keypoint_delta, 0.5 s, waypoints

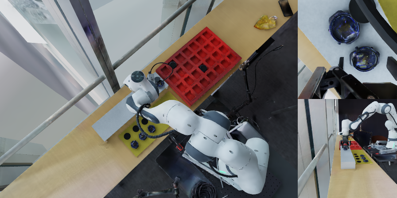R -51 1371 410, 0 100 0, 15 -1 -99, 74. Camera 1466, 1 96 28, 100 -1 0

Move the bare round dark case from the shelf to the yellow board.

R500513500501500496500500505
